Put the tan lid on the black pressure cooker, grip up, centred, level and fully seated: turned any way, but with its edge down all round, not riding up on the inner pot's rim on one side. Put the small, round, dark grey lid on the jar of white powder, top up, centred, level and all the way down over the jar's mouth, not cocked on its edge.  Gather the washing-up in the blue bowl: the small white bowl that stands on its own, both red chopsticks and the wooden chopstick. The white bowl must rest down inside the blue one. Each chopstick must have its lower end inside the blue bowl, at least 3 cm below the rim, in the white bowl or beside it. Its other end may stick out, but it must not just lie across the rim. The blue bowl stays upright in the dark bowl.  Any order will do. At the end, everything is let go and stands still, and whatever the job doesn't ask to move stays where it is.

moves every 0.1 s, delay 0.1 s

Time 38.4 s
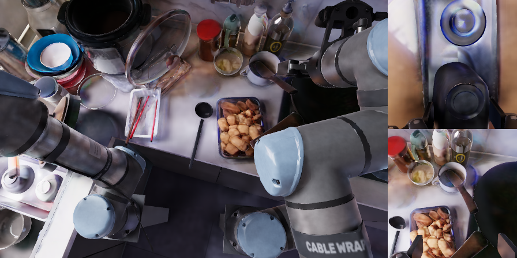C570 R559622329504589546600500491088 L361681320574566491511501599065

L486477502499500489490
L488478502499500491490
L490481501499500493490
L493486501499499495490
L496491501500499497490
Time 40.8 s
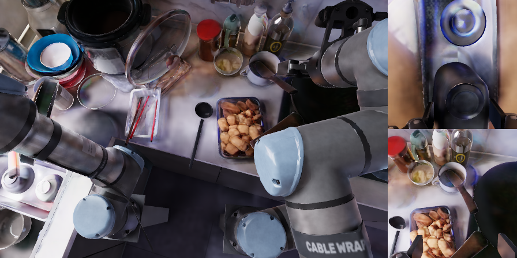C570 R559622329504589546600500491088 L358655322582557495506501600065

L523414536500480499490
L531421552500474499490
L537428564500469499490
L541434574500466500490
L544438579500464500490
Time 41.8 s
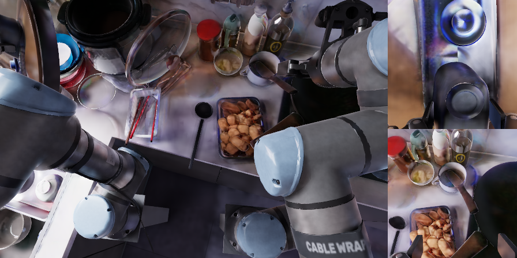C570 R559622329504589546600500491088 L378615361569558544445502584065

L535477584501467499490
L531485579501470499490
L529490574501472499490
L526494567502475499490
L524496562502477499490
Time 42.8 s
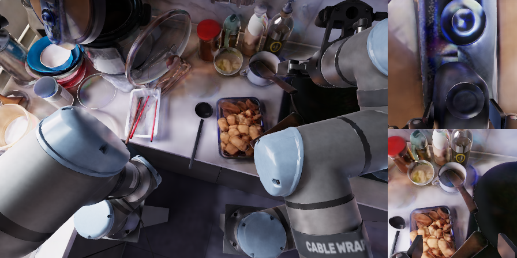C570 R559622329504589546600500491088 L392610400539557573411501546065

L505500513501496500490
L503501508
L502501504
L501501503
hold
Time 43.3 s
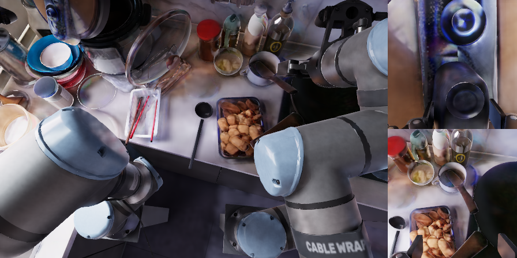C570 R559622329504589546600500491088 L393610403536557574410501543065

hold
hold
hold
hold
hold
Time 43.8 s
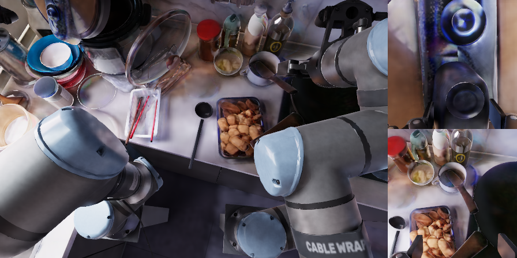C570 R559622329504589546600500491088 L393611403536556574410501543065

hold
L500503501
L501507503499500500490
L502513507498500501490
L503519509497499501490
L504522511495499502490
L505524511495499502490
L505521511494500503490
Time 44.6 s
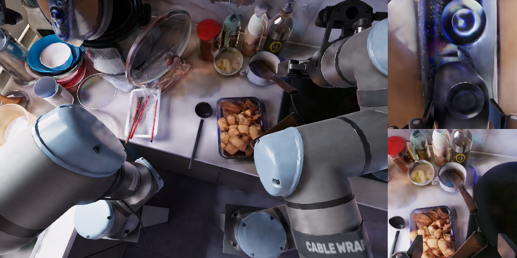C570 R559622329504589546600500491088 L394615405535559573409501543065

L505518511494500503490
L506515513492500504490
L507511516490500505490
L509512520487500506490
L511512524484500508490
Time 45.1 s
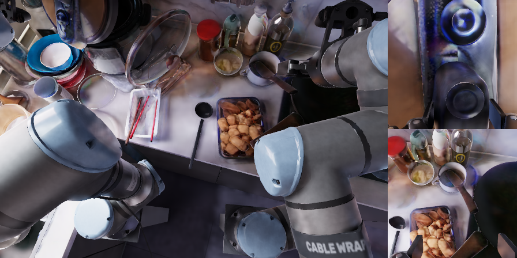C570 R559622329504589546600500491088 L396621409533566568409502543065

L512514527482500509490
L513516528480500510490
L513518529479500511490
L514520529479500511490
L513522528478500511490
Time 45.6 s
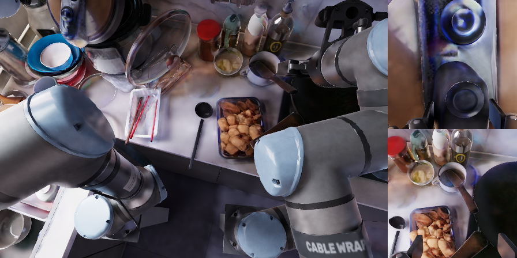C570 R559622329504589546600500491088 L400626418526581553409502542065

L513523527478500511490
L512525525478500511490
L512526524478500511490
L511526522480500510490
L509525520481500510490
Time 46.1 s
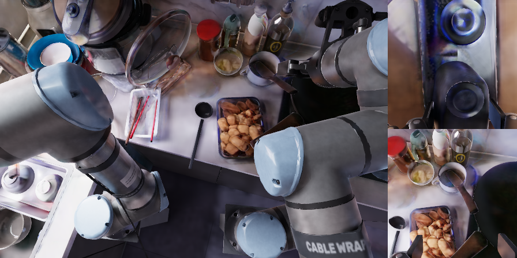C570 R559622329504589546600500491088 L404633426517593533409501542065

L508523517483500509490
L507522514484500508490
L505520512485500508490
L505520511486500507490
L504519509487500507490
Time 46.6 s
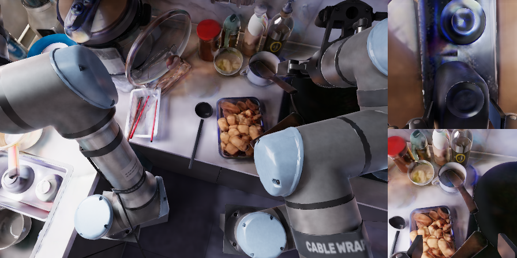C570 R559622329504589546600500491088 L406640430509598516409501542065

L504519509488500506490
L503516507490500506490
L502514506491500505490
L501509503494500503490
L500506502496500502490
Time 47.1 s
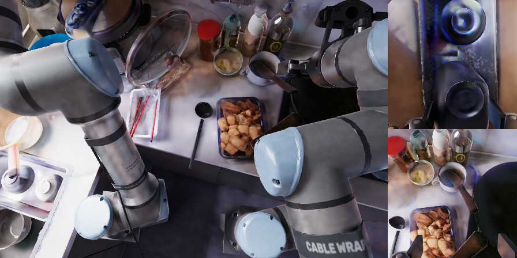C570 R559622329504589546600500491088 L407645433503600505409501542065

L499503501
hold
hold
hold
L499500499500499501523
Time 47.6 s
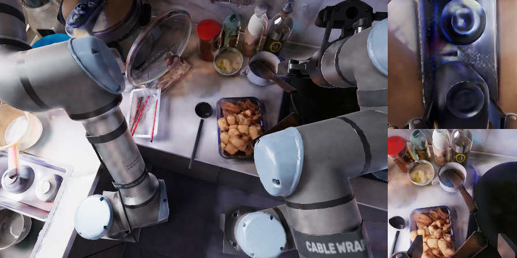C570 R559622329504589546600500491088 L407646433503600504409501542065

L499500499500499501523
L500500500500500501523
L500500500500500500523
L501499499500500500521
hold
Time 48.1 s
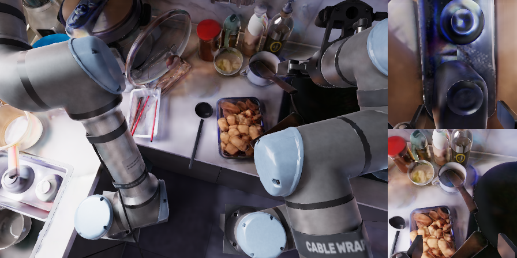C570 R559622329504589546600500491088 L407646433502600504409500542087

hold
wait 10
L499492500
L499484499
L498468495
L498456493
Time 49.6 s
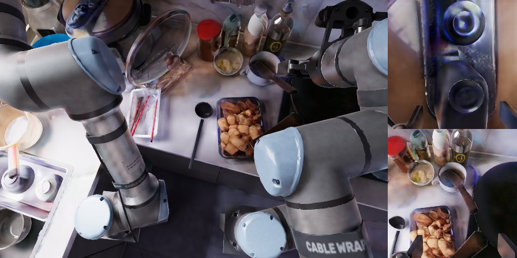C570 R559622329504589546600500491088 L407643433502600504409500542087

L496455481500506500500
L495457469500513500500
L493469448500524500500
L492476430500534501500
L492486412500543501500
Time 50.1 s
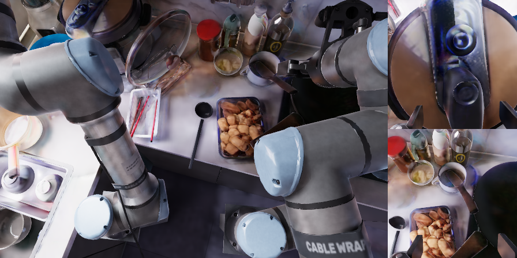C570 R559622329504589546600500491088 L406631424502600503415500553087

L492493399500549501500
L495501392500554501500
L499508387500556501500
L506519388501558501500
L512528389501559501500
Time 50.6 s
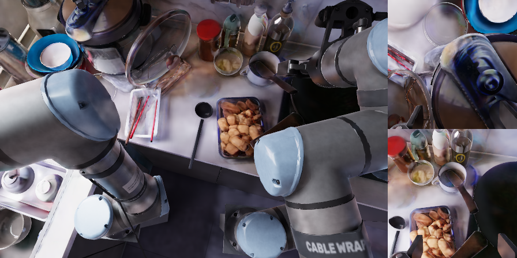C570 R559622329504589546600500491088 L405630393503600502454500589087

L519539393501559501500
L525547398501559501500
L530554402500558501500
L533559405500557501500
L535562407500557501500
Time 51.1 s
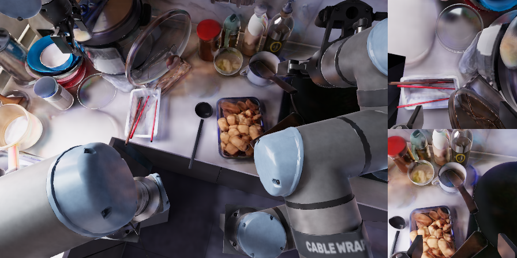C570 R559622329504589546600500491088 L412642362503600501514499599087

L536563408500557501500
L536564409500557501500
L537564409501557501500
L537570415501558501500
L537576421501558501500
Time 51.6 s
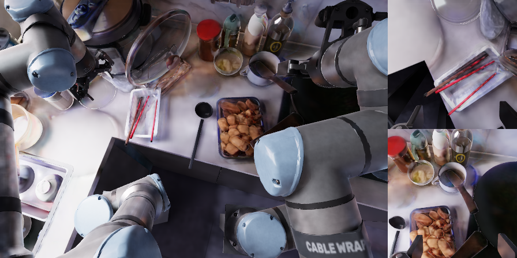C570 R559622329504589546600500491088 L423661334502600500567499574087

L535585435501559501500
L534593447500558502500
L529592461500554502500
L526589472500549501500
L520573480500539501500
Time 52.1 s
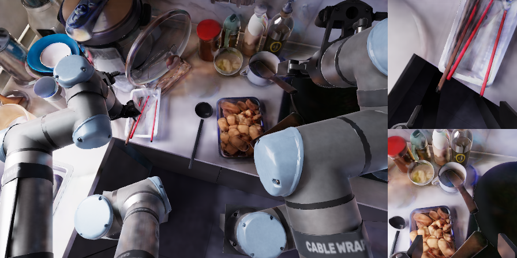C570 R559622329504589546600500491088 L434689317500600500598500520087

L516559486500531501500
L511540491500521500500
L507525494500513500500
L504514497500507500500
L502507498500503500500
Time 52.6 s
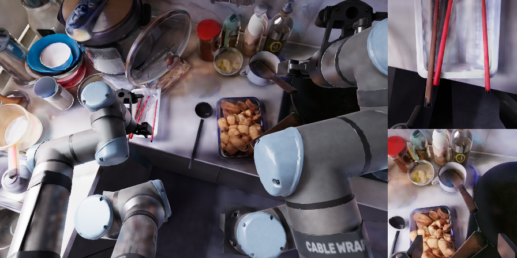C570 R559622329504589546600500491088 L437701314500600500600500499087

L501503499
hold
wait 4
L498504500500500496500
L496509500500500492500
L492516500499500485500
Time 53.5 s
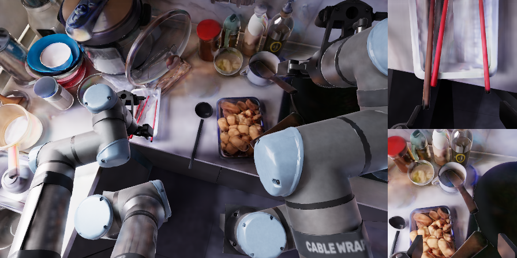C570 R559622329504589546600500491088 L437702314502600500600498497087

L489522501499500479500
L490525501499500480500
L491526501500500483500
L495526501500500489500
L497527501501500493500
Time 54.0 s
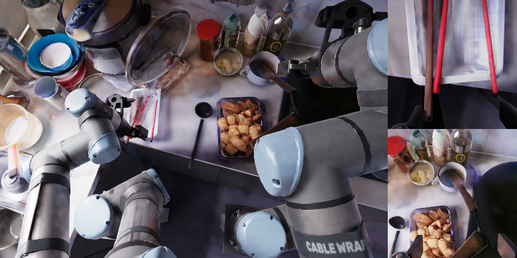C570 R559622329504589546600500491088 L434709314520598499598480497087

L504522501500500497500
L511516501
L518510500
L523506500
L519504500500500503500
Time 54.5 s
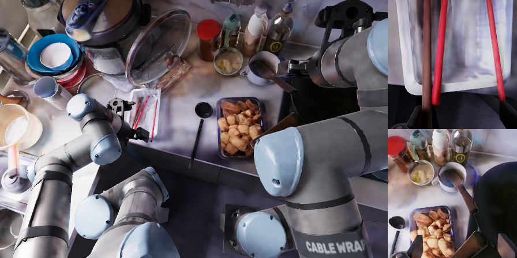C570 R559622329504589546600500491088 L438714314522597499597478497087

L515504500501500505500
L508504500501500510500
L504506500501499514500
L501506500501499517500
L499506500501499518500
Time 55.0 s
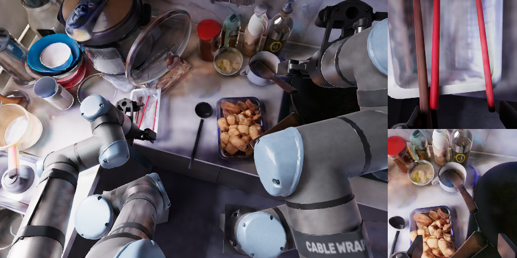C570 R559622329504589546600500491088 L440716314514599499599486497087

L497505500501500515491
L495503500501500511491
L491502501500500507475
L487500501500500504475
L485499501500500502466
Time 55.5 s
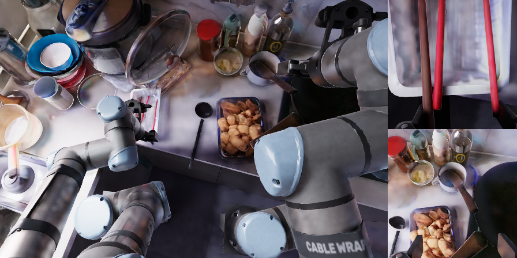C570 R559622329504589546600500491088 L439717314501600500600499497078

L483498501500500501468
L482498501500500501464
L482497500500500500469
L487491500500499500495
L491485500
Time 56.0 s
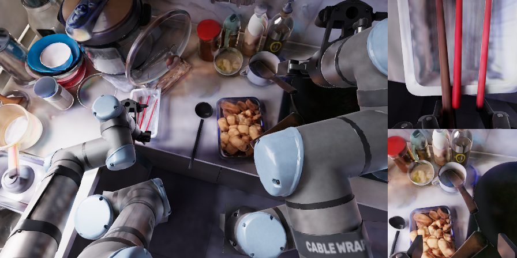C570 R559622329504589546600500491088 L434716315500600500600500497035

L496482506500501500518
L499481512500502500522
L502485524500505500511
L504490533501508500507
L505496536500508500500
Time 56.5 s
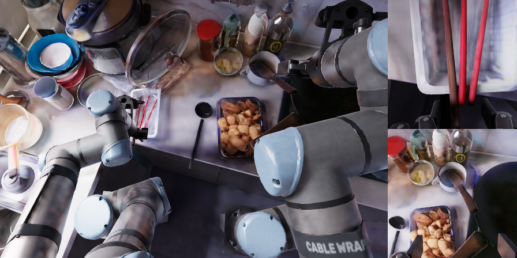C570 R559622329504589546600500491088 L433712318500600499600500495053

L505501535501508500500
L504509527500506500500
L503516519500504500500
L501519511
L501520506
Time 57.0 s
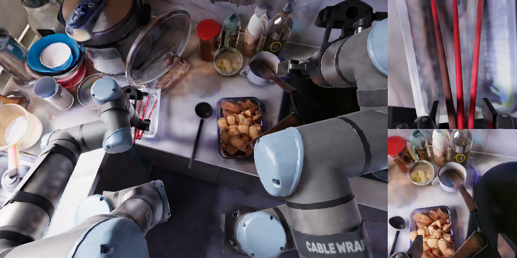C570 R559622329504589546600500491088 L435714326500600500599500488053

L500514503501501500488
L500508501500500500488
L500503501500500500476
L500499501500500500476
L500497500500500500473
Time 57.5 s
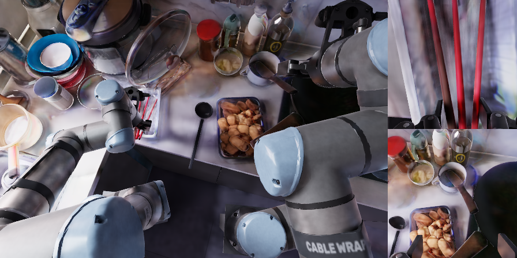C570 R559622329504589546600500491088 L435717327500600500599500487041

L500496501500500500476
L500496501501500500468
L500497501501500500471
L500498501501500500476
L500498501500500500476
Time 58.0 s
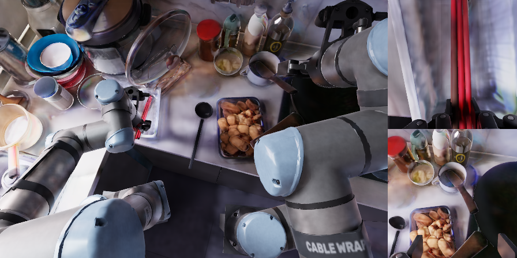C570 R559622329504589546600500491088 L435717327500600500599500487024

L499499501500500500476
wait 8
L500495497
L500490495
L499478489
L498469485
L495455480
L492445477
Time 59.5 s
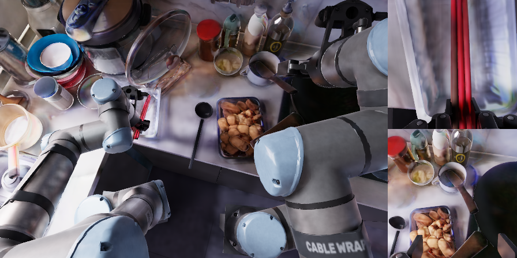C570 R559622329504589546600500491088 L434711324501600500599499487024

L480436479499494500490
L469430482497489500490
L453426490495482499490
L441424497493477498490
L431428512492473498490
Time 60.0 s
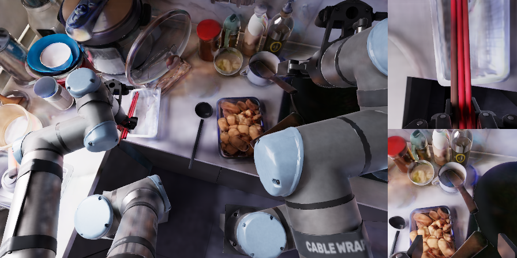C570 R559622329504589546600500491088 L425691320501600497600499497024

L425433524491471498490
L424446542491470497490
L425457557491469497490
L428468570491470497490
L430476579491470498490
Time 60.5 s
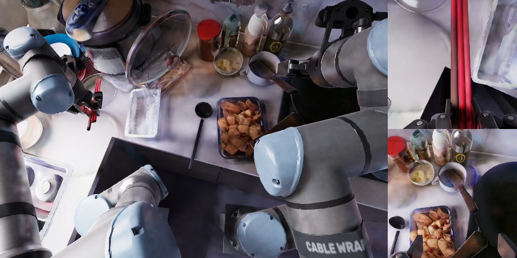C570 R559622329504589546600500491088 L404673331506599489596497528024

L433482584492471498490
L434485587492471498490
L437491584492473498490
L440495581492474498490
L446507572494481498490
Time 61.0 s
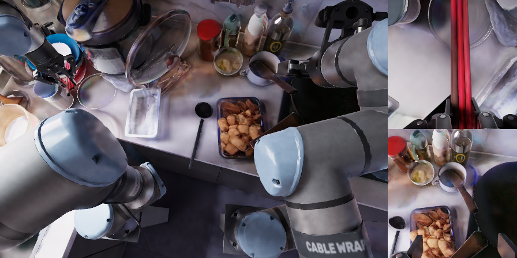C570 R559622329504589546600500491088 L384668356512598483584499555024

L451518564496487499490
L461522550498493499490
L469524539499496499490
L479518526
L487512516
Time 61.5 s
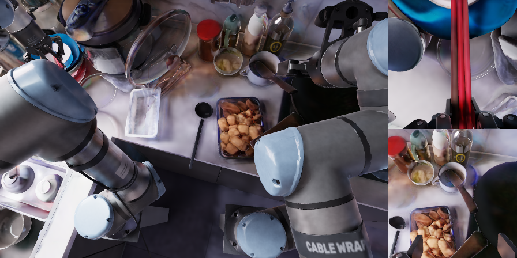C570 R559622329504589546600500491088 L371673372515597481577500564024

L493507509
L497504504
L499502502
hold
hold
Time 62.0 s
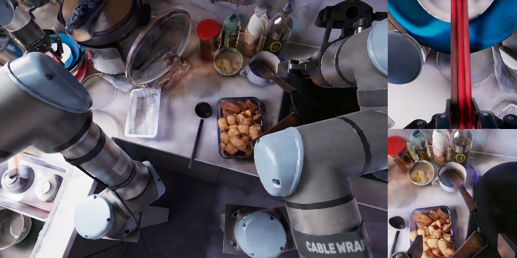C570 R559622329504589546600500491088 L369674374516597482577500564024

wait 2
L498506502
L496513504
L492523508
L489531510
L489531510
L490528509
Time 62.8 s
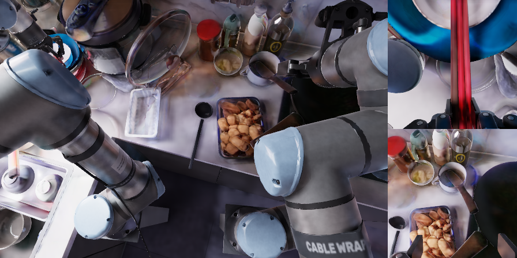C570 R559622329504589546600500491088 L367680376516597482577500564024

L492523508
L494519506
L496514504
L498509502
L499506501
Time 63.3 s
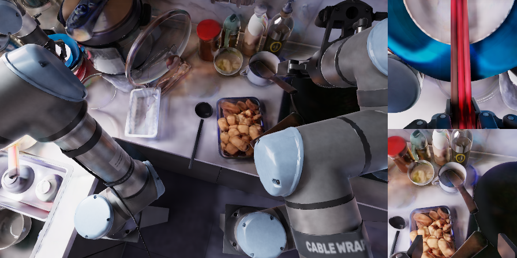C570 R559622329504589546600500491088 L365685378516597482577500564024

L499503500
L500502500
hold
hold
hold
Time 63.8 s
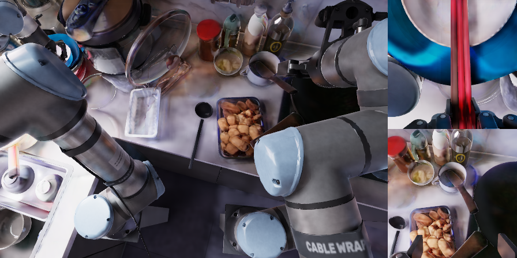C570 R559622329504589546600500491088 L365686379516597482577500564024

L500500499500500500520
L500500500500500500520
L500499500500500500520
L500499500500500500520
L500499500500500500516
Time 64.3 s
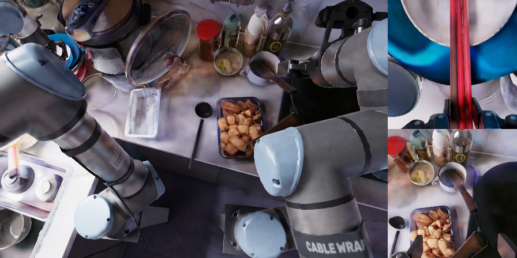C570 R559622329504589546600500491088 L365686378516597481577500564043

hold
hold
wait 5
L500494500
L500488500
L500476500
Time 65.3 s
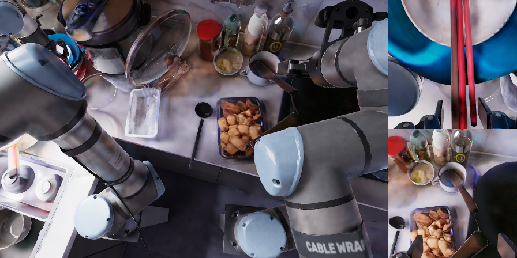C570 R559622329504589546600500491088 L365686378516597481577500564044

L500466500
L500460500504500503500
L500458500507500506500
L499453501516500513500
L498449502523500519500
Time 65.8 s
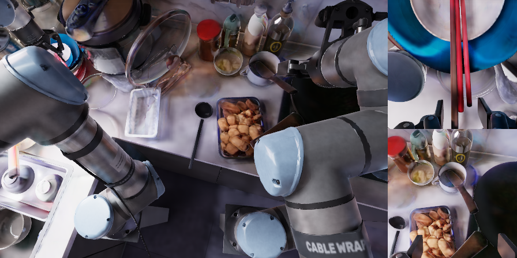C570 R559622329504589546600500491088 L365675379513598485577500564044

L499448502527500523500
L499447502529500524500
L500455501525500521500
L500463501521500518500
L500475500515500512500
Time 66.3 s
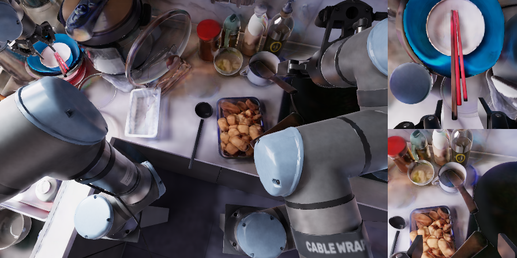C570 R559622329504589546600500491088 L364660379490599512577500564044

L501485500509500508500
L501492500505500504500
L501497500502500502500
hold
hold
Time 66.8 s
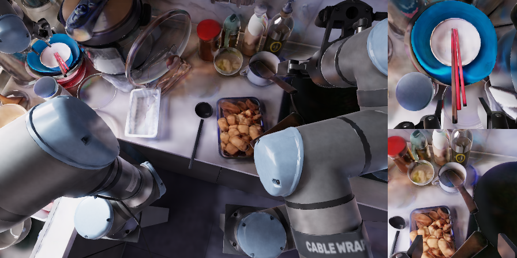C570 R559622329504589546600500491088 L364656379484597520577500564044

hold
hold
hold
hold
hold
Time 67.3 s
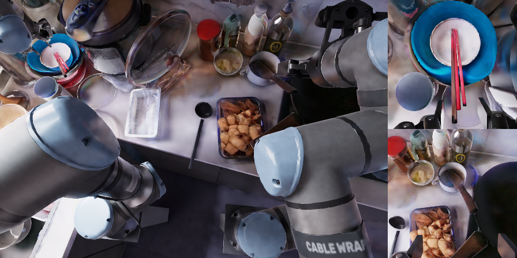C570 R559622329504589546600500491088 L364656379483597520577500564044

hold
hold
hold
hold
hold
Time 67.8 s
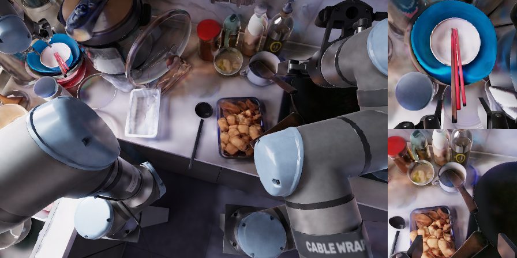C570 R559622329504589546600500491088 L364656379483597520577500564044

hold
hold
hold
hold
hold
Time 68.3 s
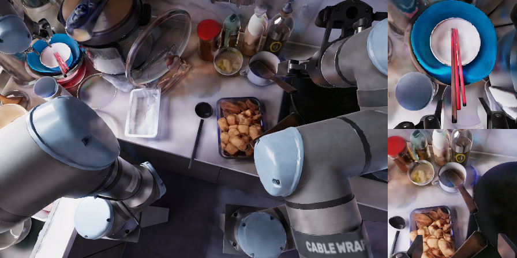C570 R559622329504589546600500491088 L364656379484597519577500564044

done
